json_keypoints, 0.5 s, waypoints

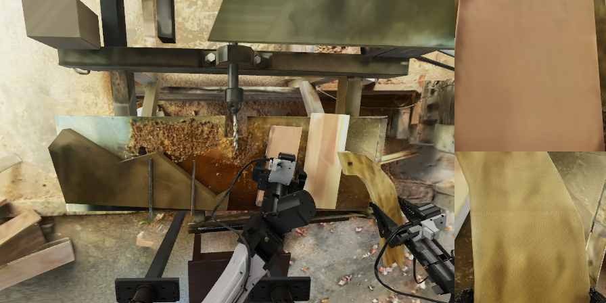R 349 -462 123, 59 25 -77, 34 -94 -4, 61. L 441 -203 34, 55 -29 -78, -14 -96 26, 93. Camera 579 -41 637, -17 -1 -99, 0 -100 1
{"right": {"points": [278.3, -491.6, 215.4, 335.1, -424.0, 124.7, 362.5, -500.0, 121.3]}, "left": {"points": [375.0, -167.7, 127.9, 433.2, -256.4, 48.4, 448.6, -148.7, 19.3]}}

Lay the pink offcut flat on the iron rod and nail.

{"right": {"points": [278.3, -491.7, 215.5, 338.1, -432.1, 124.5, 359.7, -492.1, 121.8]}, "left": {"points": [371.2, -185.1, 126.4, 431.3, -257.6, 32.7, 447.7, -145.0, 25.5]}}
